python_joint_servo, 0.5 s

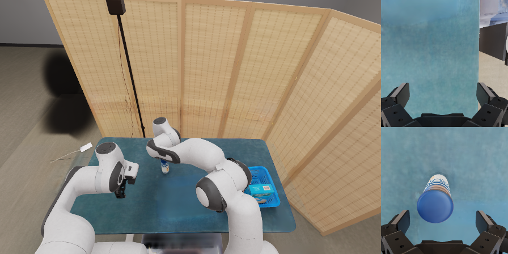R joints 21 31 16 -92 -10 119 -14, 559 138 190, -2 -2 -100, 17 -99 2, 85. L joints 3 -47 5 -159 4 111 50, 297 292 298, 0 0 -100, -100 0 0, 85. Camera -85 -13 1155, 69 0 -72, 3 -100 3
right.servo_j([0.374, 0.535, 0.287, -1.598, -0.180, 2.081, -0.241])
right.gripper.move(0.085)
left.servo_j([0.054, -0.822, 0.083, -2.768, 0.063, 1.944, 0.875])
left.gripper.move(0.085)

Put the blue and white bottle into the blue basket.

right.servo_j([0.374, 0.553, 0.292, -1.576, -0.175, 2.103, -0.251])
